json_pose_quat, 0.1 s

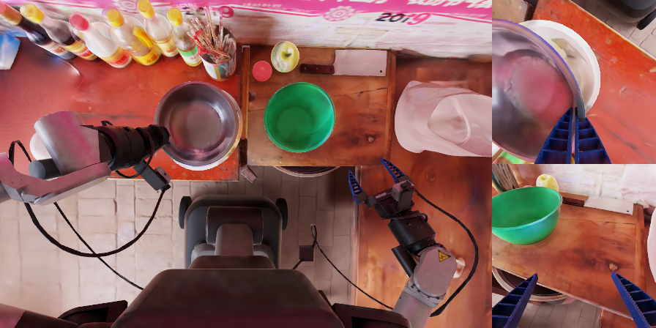R 248 -411 97, 77 31 -56, 36 -93 -1, 102. L 320 181 139, 8 -27 -96, -54 80 -27, 3. Camera 306 -4 827, -6 -5 -100, 1 -100 5
{"right": {"position": [0.248, -0.411, 0.097], "rotation": [0.091, -0.868, -0.161, -0.461], "gripper": 0.102}, "left": {"position": [0.320, 0.181, 0.139], "rotation": [0.000, 0.285, -0.948, 0.141], "gripper": 0.003}}

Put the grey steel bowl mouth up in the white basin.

{"left": {"position": [0.317, 0.182, 0.123], "rotation": [-0.002, 0.293, -0.946, 0.137], "gripper": 0.000}}
